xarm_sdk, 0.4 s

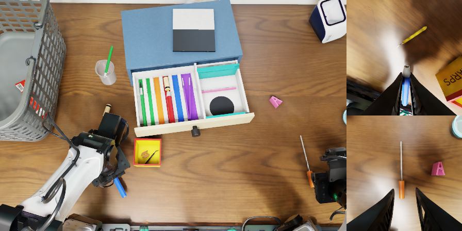R 160 -363 53, 49 3 -87, 12 -99 3, 39. L 170 208 35, -4 4 -100, 54 -84 -5, 14. Camera 33 39 898, 33 0 -94, 0 -100 0
right.set_servo_cartesian([159.6, -362.6, 52.6, 177.7, -29.1, 7.9])
right.set_gripper_position(339)
left.set_servo_cartesian([169.8, 207.9, 34.9, -176.9, 0.7, 32.5])
left.set_gripper_position(125)

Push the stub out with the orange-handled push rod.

right.set_servo_cartesian([164.5, -355.4, 14.7, 180.5, -27.4, 5.8])
right.set_gripper_position(340)
left.set_servo_cartesian([176.6, 132.8, 112.0, -203.3, 13.4, 46.0])
left.set_gripper_position(0)
